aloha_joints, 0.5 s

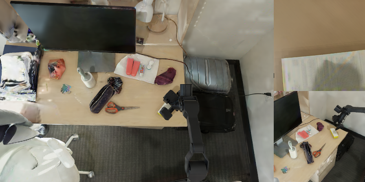R joints -10 131 113 -53 -19 -43, 519 -35 123, 35 28 -90, 59 -81 -2, 86. Camera 282 184 1183, 30 -5 -95, -17 -99 0
[-0.176, 2.289, 1.972, -0.934, -0.337, -0.751, 1.00]

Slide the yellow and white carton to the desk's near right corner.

[-0.210, 2.202, 1.899, -0.931, -0.343, -0.741, 1.00]
